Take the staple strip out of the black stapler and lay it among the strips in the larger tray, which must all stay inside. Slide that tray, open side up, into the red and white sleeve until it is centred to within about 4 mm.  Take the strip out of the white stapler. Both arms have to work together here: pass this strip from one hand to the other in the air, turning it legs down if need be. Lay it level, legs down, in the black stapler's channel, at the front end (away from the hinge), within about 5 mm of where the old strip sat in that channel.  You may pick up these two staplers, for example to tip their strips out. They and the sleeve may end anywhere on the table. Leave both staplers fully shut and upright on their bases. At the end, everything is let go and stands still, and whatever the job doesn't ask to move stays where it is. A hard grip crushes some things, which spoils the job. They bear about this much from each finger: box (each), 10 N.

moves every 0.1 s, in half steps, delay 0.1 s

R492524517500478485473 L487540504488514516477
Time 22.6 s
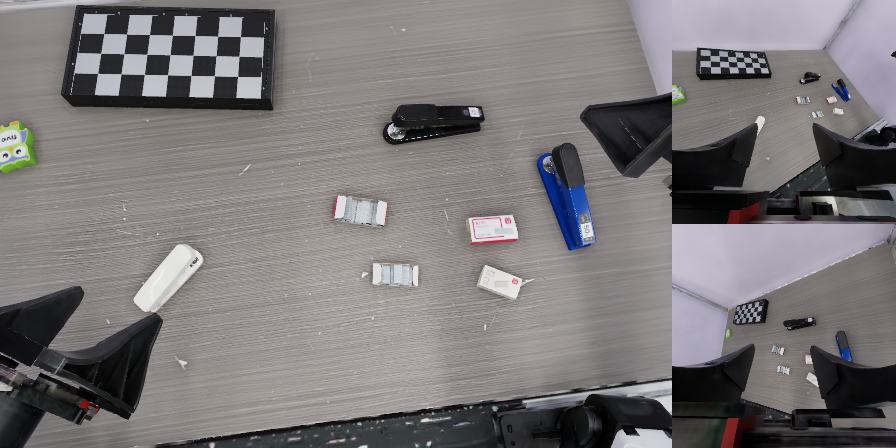C574 R567606305468538587587548511090 L452620266537523590591469471090

R483548534498456471473 L472578510476526532477
R475570551497436459480 L464614512465540545484
R473576558499424452500 L480632504458558551500
R470562556507418450500 L492628494462570550500
R470542548516414452500 L488618493467570551500
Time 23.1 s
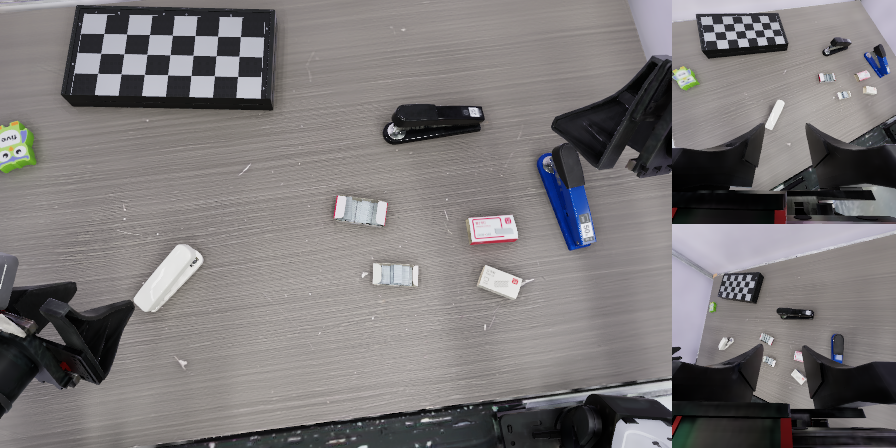C574 R564622312454552572588536530063 L443638270536549579593482470068

R467532547520412453500 L478612496470566550500
R463542546516410452500 L469610500471562552500
R460556542509410452500 L473594508480554545500
R461560540505410453500 L477580513486544539500
R467562538506412455500 L489550520497530528500
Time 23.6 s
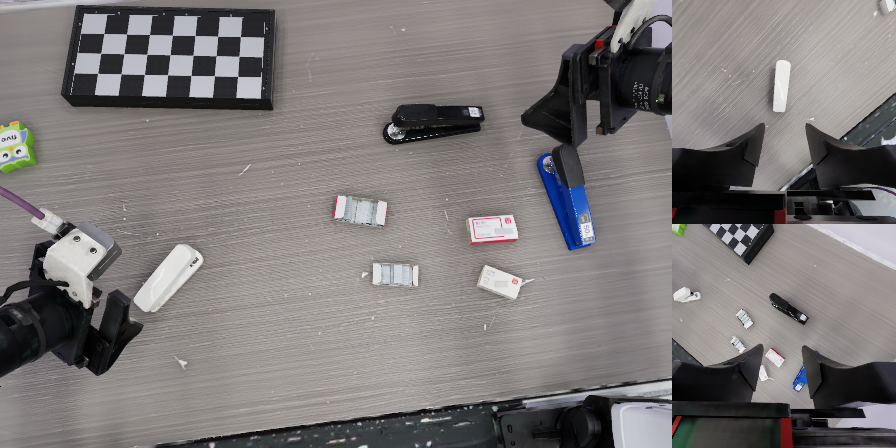C574 R560634325442566547570512570063 L437664269541579546581492442068

R470562535503412453500 L501532525505520517500
R476566532503414451500 L507520523508510508500
R478568531500414450500 L509516516507506504500
R481570528499416451500 L507510509
R485570527496416449500 L505504505
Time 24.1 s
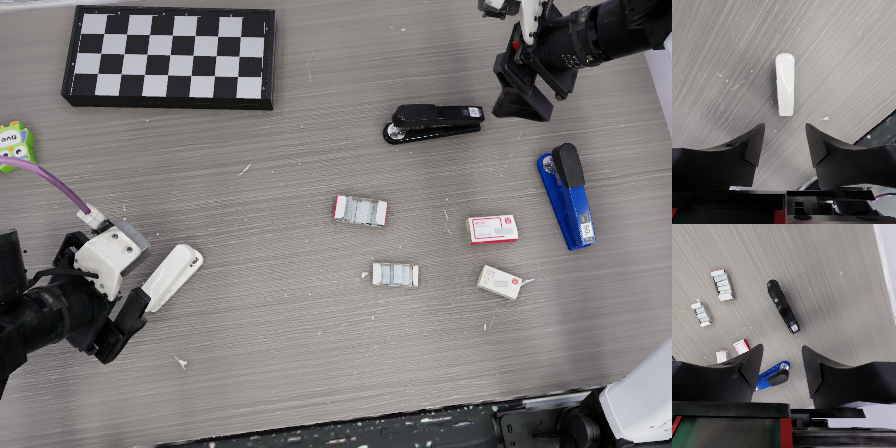C574 R554648337446582519528497596063 L437670272537583542575499434068

R488570518495424454500 L505502503
R491566511494432456500 L506502498
R493554491493454469500 L507504496
R494538485493472481500 L507504496
R496522480495484491500 L506502498
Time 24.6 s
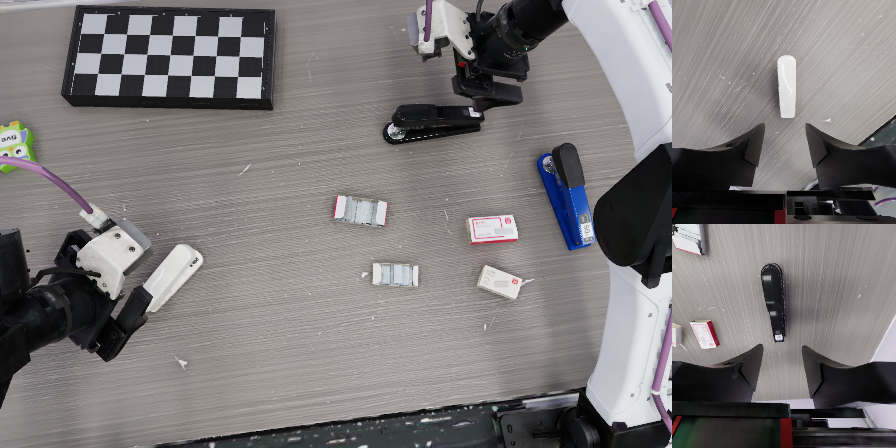C574 R550662344464593501489494599063 L437670273537583543575501434068

R497518482495490495500
R497516482495494497500
R494506487496494499500
R493500490
R493494490
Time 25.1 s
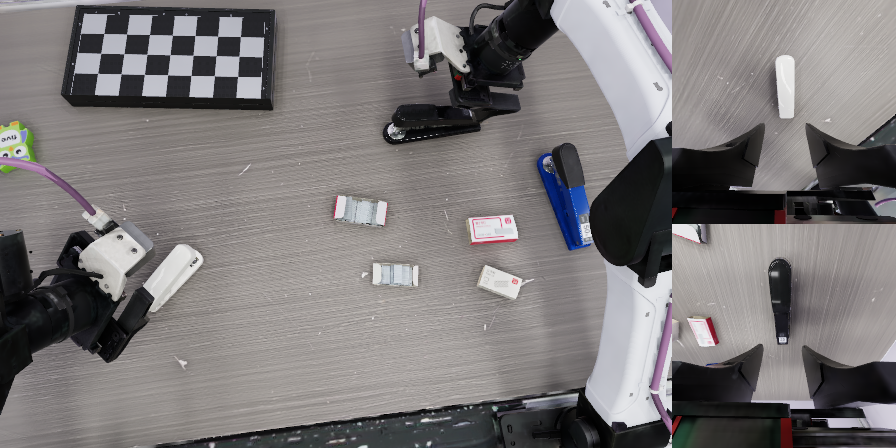C574 R551666343466594498485497599063 L437671272537583543575501434068

R493494491
R493494491
R492494492
R492494494
R495494495
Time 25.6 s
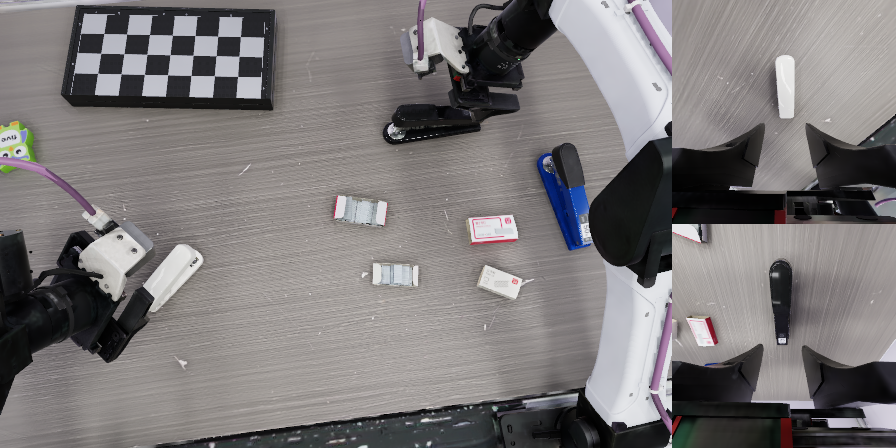C574 R550666343466594498483497599063 L437671272537583543575501434068

R499494496
R501496498
hold
hold
hold
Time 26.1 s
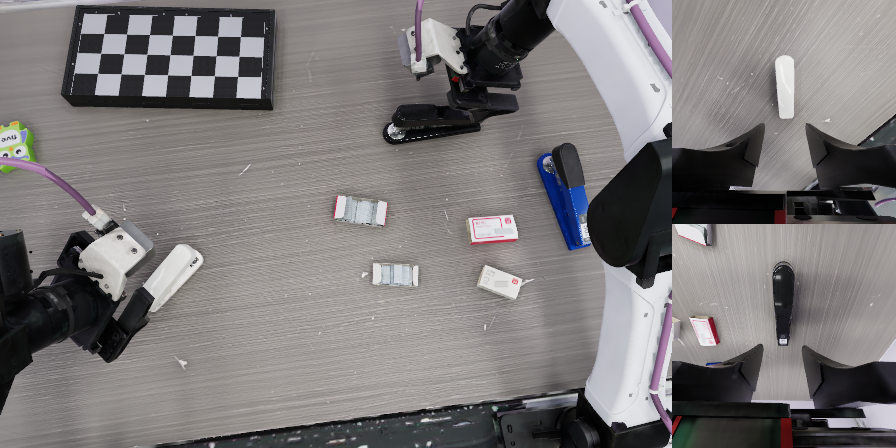C574 R550665342467594497482497598063 L437671272537582543575500434068

R498516501 L508510506499498498500
R497530503 L515524510
R492542502 L519534515499496498500
R488550501 L517540516499494498500
R484550502 L510536522500492500500
R481550505 L507532525502490501500
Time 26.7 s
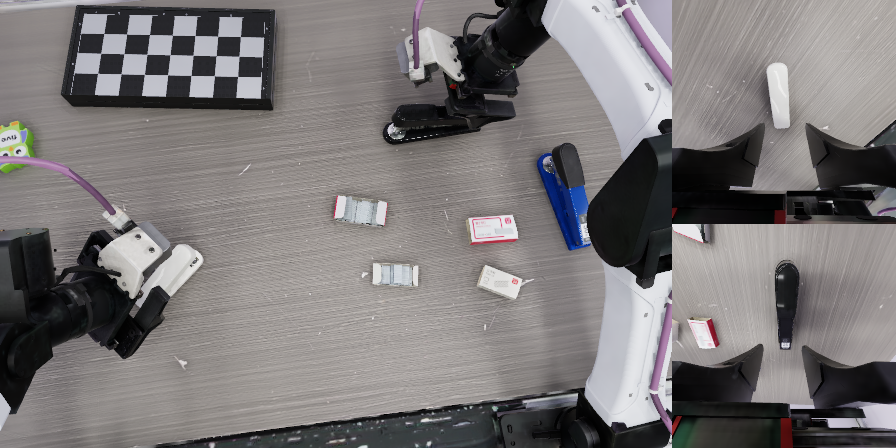C574 R550669341467594495482499598063 L441675274540582541573498432068

R480546504 L505528524503490503500
R482544503 L500526521504490505500
R486540502 L495520520504490505500
R488534501 L492518517502492506500
R492528500498506501500 L491514511502492506500
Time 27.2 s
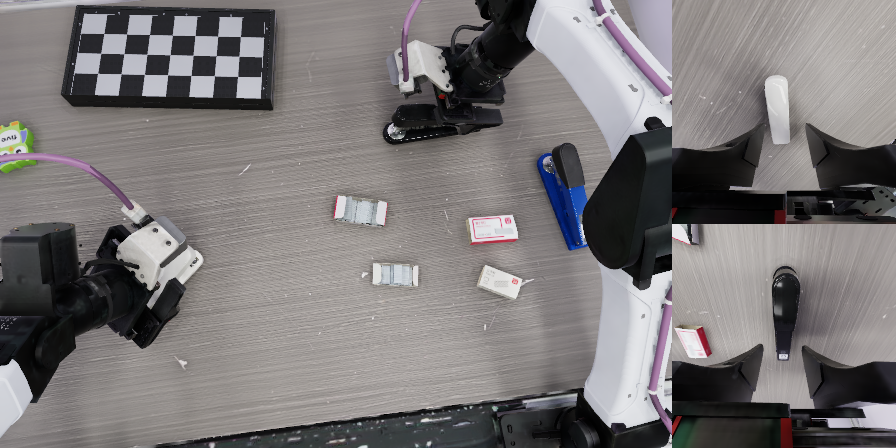C574 R547674342467594496480497598063 L444680277541581542574498432068

R494526500498506501500 L489510505500492506500
R495524497496506499500 L488506501500492506500
R496524495496506499500 L487506499500492506500
R496522495496506499500 L487506499500492506500
R496522495496506499500 L487506499500492506500
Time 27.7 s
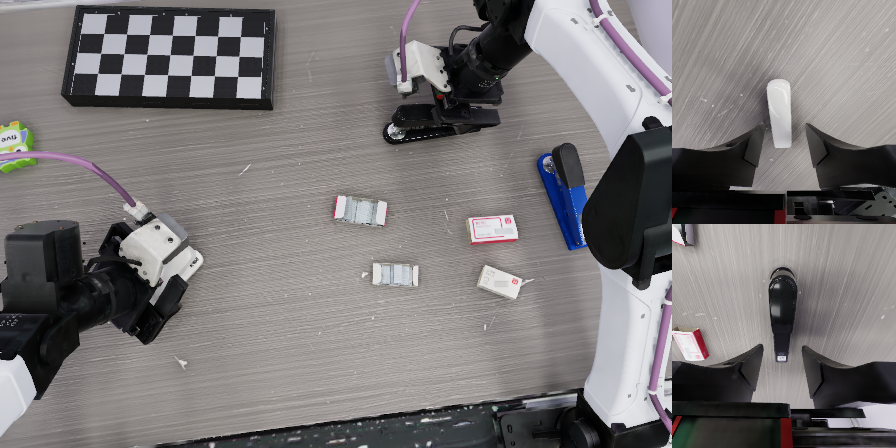C574 R547675342466594497481496598063 L444681278541581543574498433068

R497520497496504499500 L487504499499494504500
R497516497 L492502500
R499508498 L494500502
hold
hold
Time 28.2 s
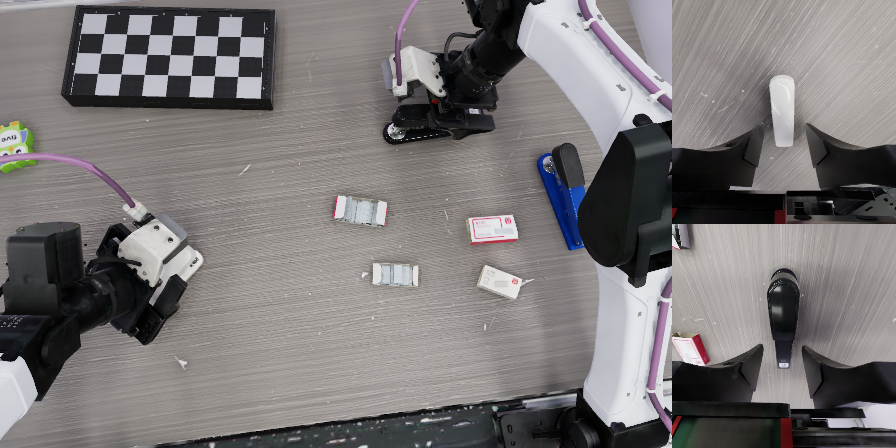C574 R546678341467594496483498599063 L443681278538582543576500435068

R501496502
hold
hold
hold
R501496502
R501496502
R501496502
R501496502
R501496502
R501496502
R501496502
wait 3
R501498502500500500460 L502500499500500500460
R501498502500500500460 L502500499500500500460
R499498502500500500460 L502500499500500500460
R499498504502500499476 L500500500500500500470
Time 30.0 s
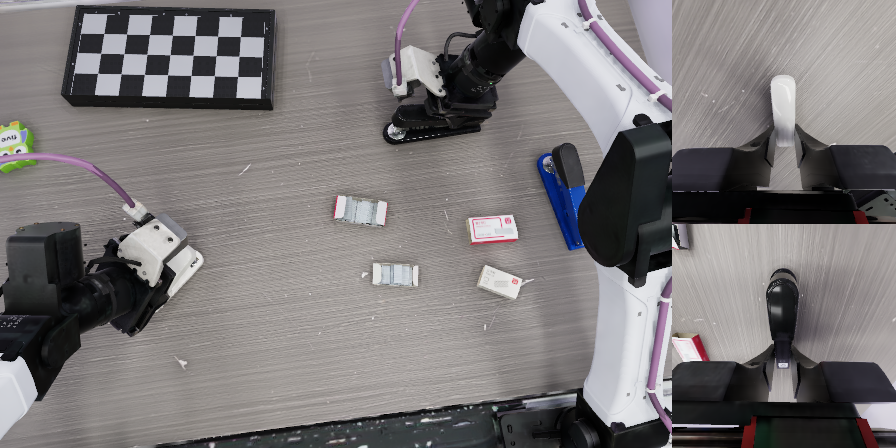C574 R546678342467594496483498599024 L443681278537582543576500435029

R499496502500500500478 L500500500500500500472
R499498502500500500478 L500500500500500500472
R499498502500500500478 L502500499500500500472
hold
hold
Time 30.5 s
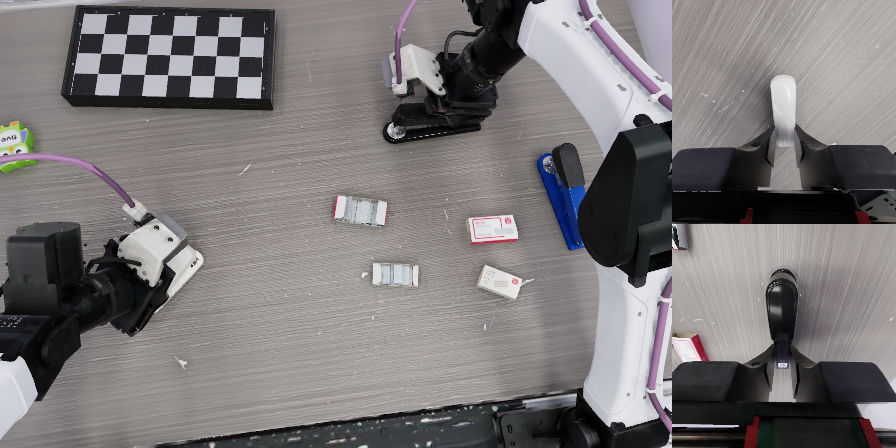C574 R546677342466594497483497599024 L443681278537582543576500435028

hold
hold
hold
hold
hold
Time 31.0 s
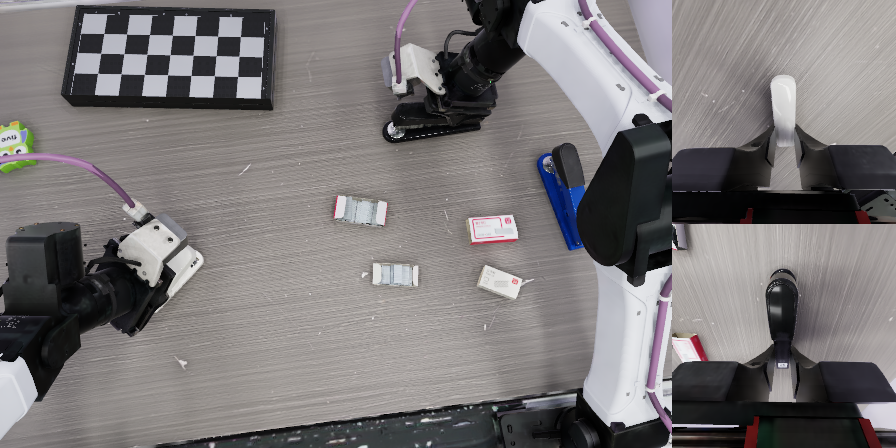C574 R546677342466594496483498599024 L443681278537582543576500435028

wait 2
R506460500500504523490 L501456502
R513420503500508546490 L502414501
R518380503503510568490 L510378507
R523346508506514581490 L515360515
R519318509512514586490 L535378515490498507490
R502304506515510591490 L549402513475494513490
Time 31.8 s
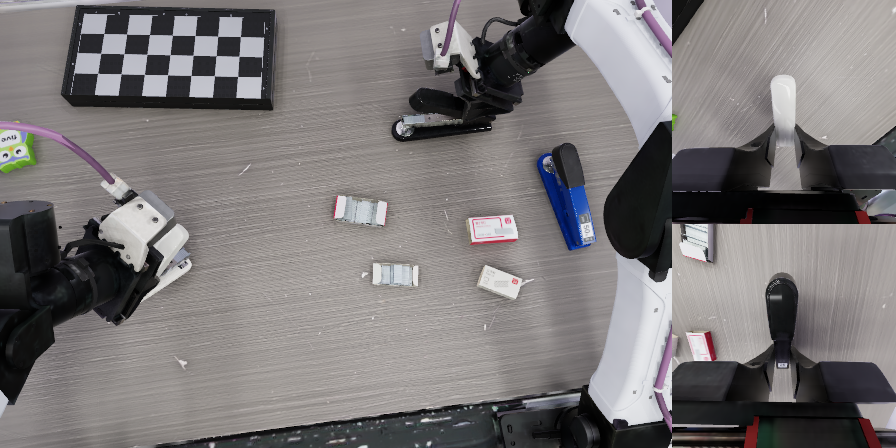C574 R551670342444583496492500600024 L445664282538579548576503435028

R491308496516508593490 L572432525464492520490
R489316491512506594490 L579456538460486526490
R492332488509520585490 L581486544455482533490
R498340492511534576490 L580502546455480538490
R509370495507552562490 L571516544457478539490
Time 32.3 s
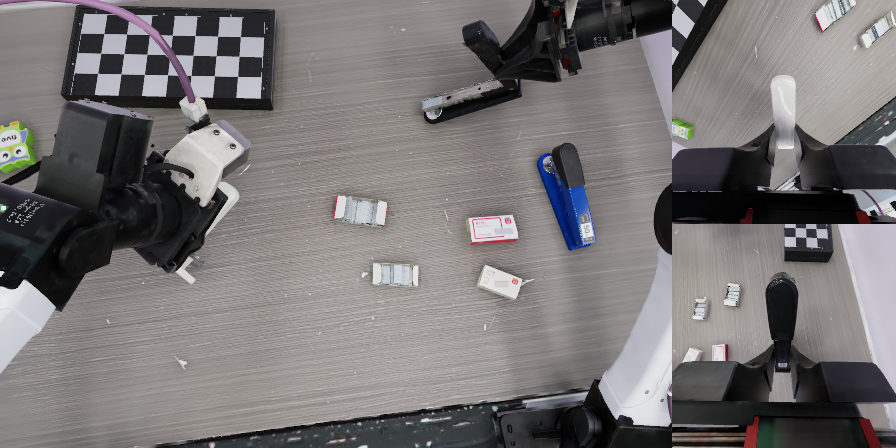C574 R555646344414551507505495600024 L463651291530590532575499434028

R516380506510562551490 L563522540459480539490
R515392525519570538490 L547530526471482529490
R517408539525576528490 L536532517481486520490
R522428535521584521490 L522532504489488513490
R531438535521594515490 L520526511494492510490
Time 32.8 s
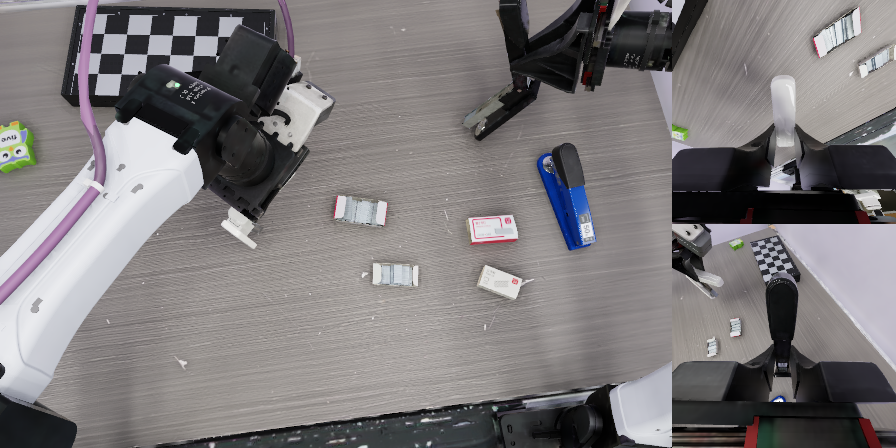C574 R557637341413535536539502592024 L478658300514598516580498440028

R536432538524600510490 L519520515498494507490
R539432541525602507490 L517516516500496506490
R536434546527596507490 L510506514502498506490
R539440543526592505490 L508498512
R546450537526586505490 L505494511
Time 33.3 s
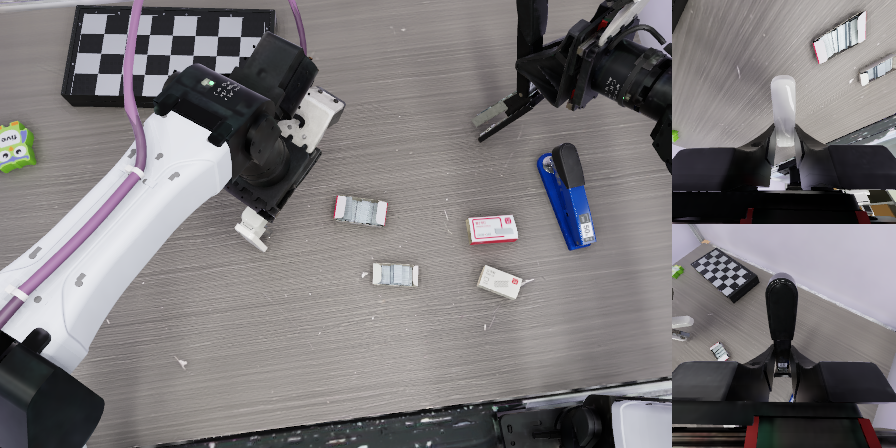C574 R560637341443536573579501561024 L480662300512598513582498443028

R550452531528580504490 L503496510
R551452527528576504490 L503496510
R550458521528574503490 L503496510
R544460517526558503490 L502496508
R541462511523542502490
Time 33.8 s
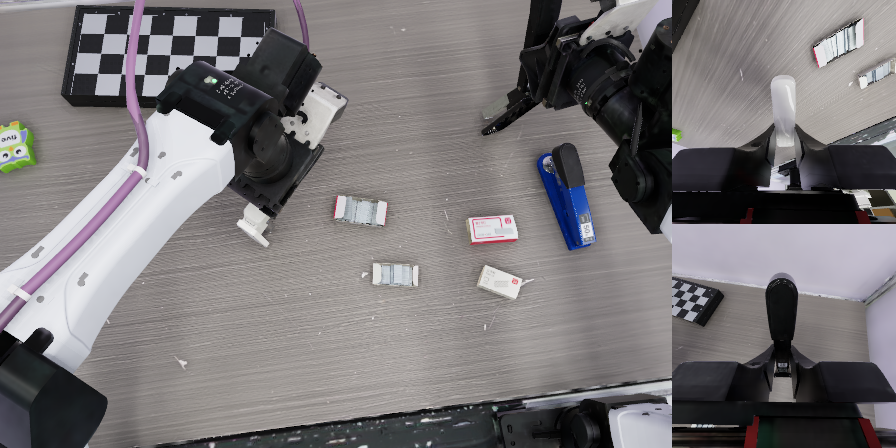C574 R563637344475535590596498527024 L481661302511598515582500442028

R538464510521528502490 L495502497
R533464507519520503490 L495502495
R524464506519514503490 L496502495
R522464504519512503490 L497502497
R520464505519512501490
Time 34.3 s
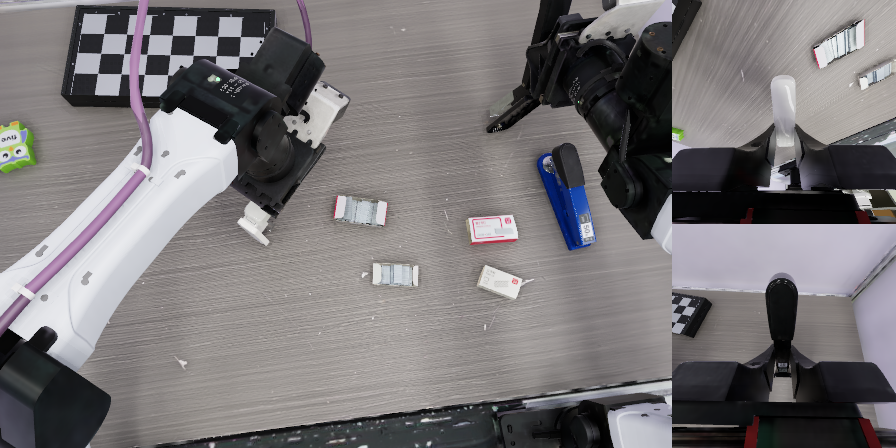C574 R566637344485534593599498517024 L481661302510598515582500442028

R516464506519510501490
R510464507517506501490
R505466511515502502490
R499466511515500502490
R496468509513498503490
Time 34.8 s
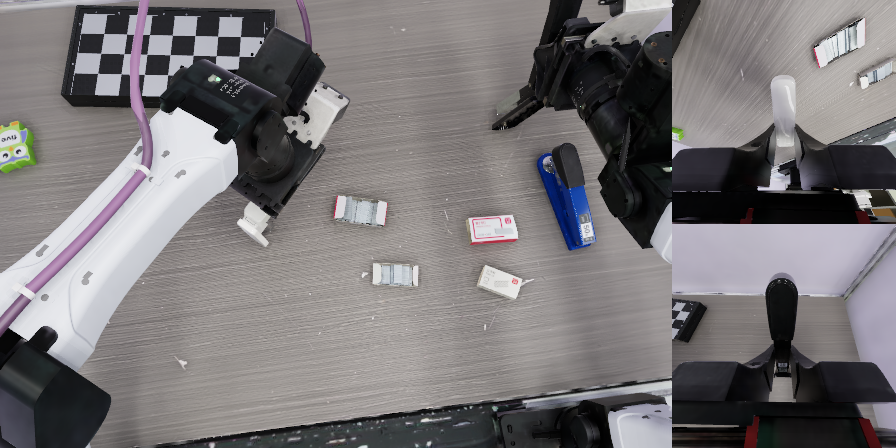C574 R568636344489531594599497512024 L481661302510598515582500442028

R497474505509498502490
R497484503
R496494501
hold
hold
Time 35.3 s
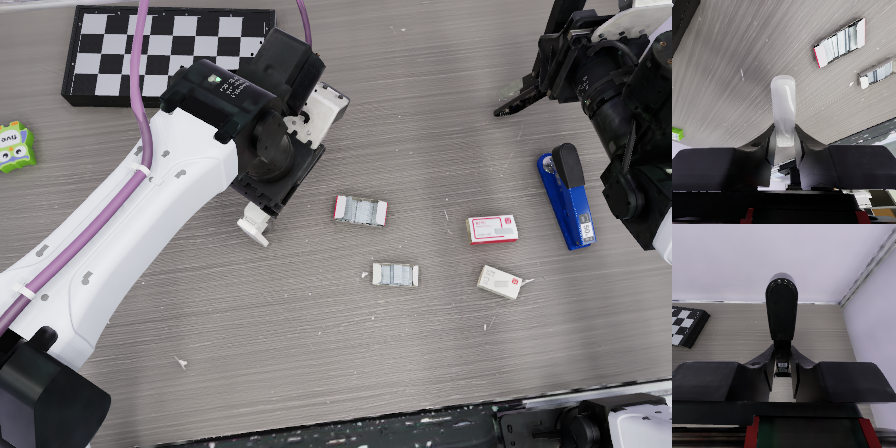C574 R568633345489526596599497512024 L481661302510598515582500442028

hold
R499520502 L500510500
R499538504 L500518500
R499536504 L500528500
R499540502 L500536500
R501536502 L500530500
R501532502 L503520503
R497532518 L503512503
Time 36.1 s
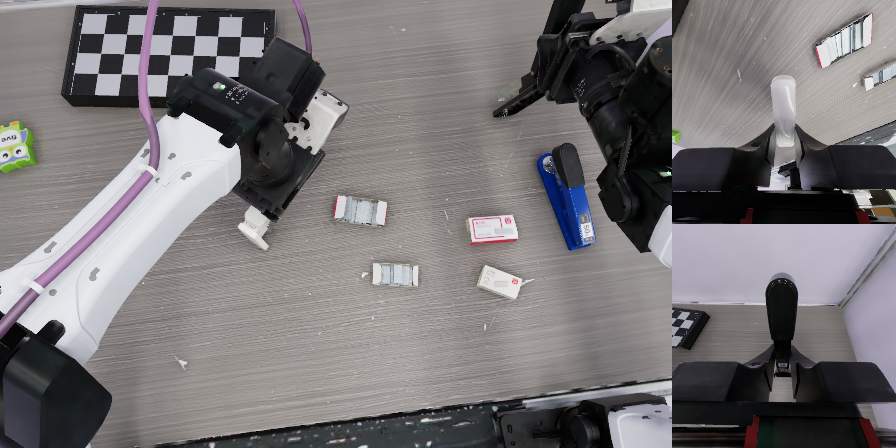C574 R568633345489524597599497512024 L481665301510598514582500442028

R495534533 L501512502
R495534547494500500490 L507514509
R493514556 L511516516
R494510558 L517516522
R493514556 L520518528
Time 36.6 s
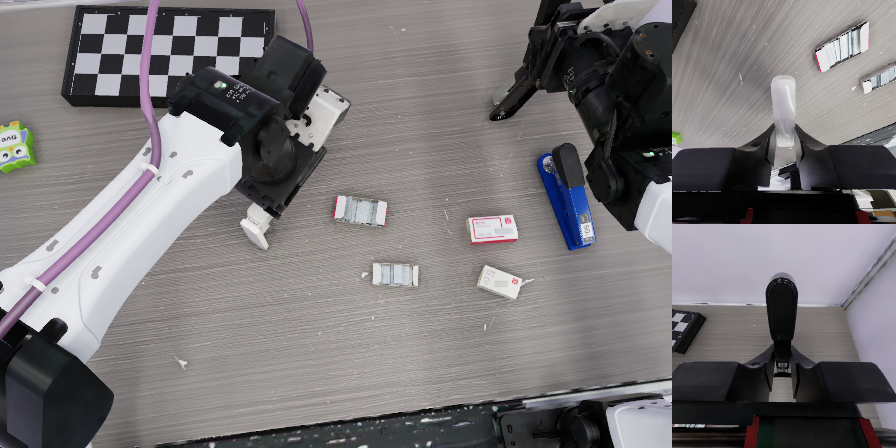C574 R567637352489524596599497512024 L482665303511598516582500442028

R493518556 L521518523
R493520556 L518518520495500504490
R492524554 L517514516493500504490
R492526554 L519504515
R494530552 L521498515
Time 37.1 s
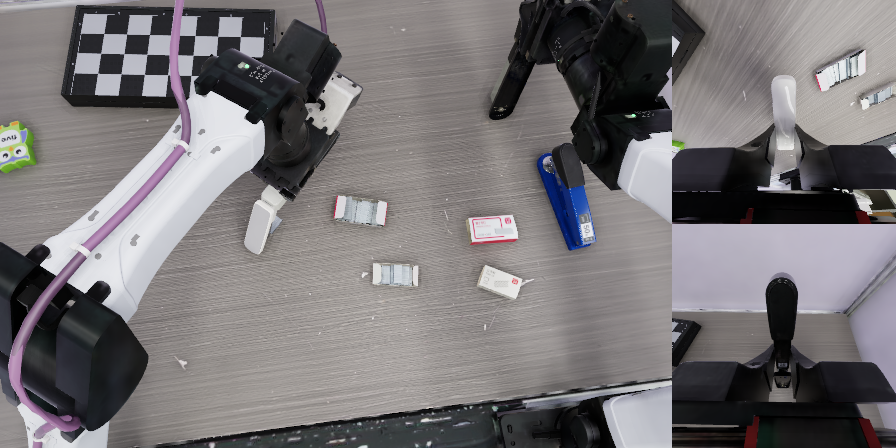C574 R566638362489524596599497512024 L486668310510598515582500443028

R494532552 L521496515
R496528537 L517494510
R498522521 L511494503
R498514509 L507494496
R500510506 L507494496
